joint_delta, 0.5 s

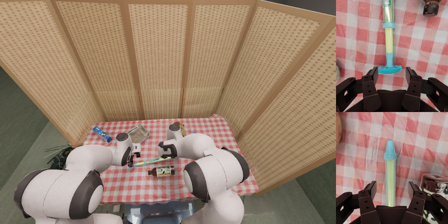R joints 7 8 10 -139 -2 148 51, 468 -107 98, -1 1 -100, -98 -20 1, 56. L joints -1 -4 -8 -156 -2 152 26, 401 190 97, 0 0 -100, -98 -19 0, 50. Camera -48 -47 1097, 69 -3 -72, -1 -100 3

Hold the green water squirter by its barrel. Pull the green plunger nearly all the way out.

R507530497515481514515500 L499531498506510525479499
